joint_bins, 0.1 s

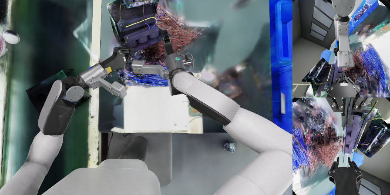R joints 51 54 -77 -110 -18 44 22, 535 -150 158, 80 15 -58, 57 11 82, 36. L joints -8 20 26 -104 37 -3 -38, 475 -25 183, 60 -72 -34, -59 -11 -80, 3. Camera 255 -118 848, 6 6 -100, 1 -100 -6

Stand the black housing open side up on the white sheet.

128 136 129 116 128 132 130 135 128 128 128 128 128 128 128 0
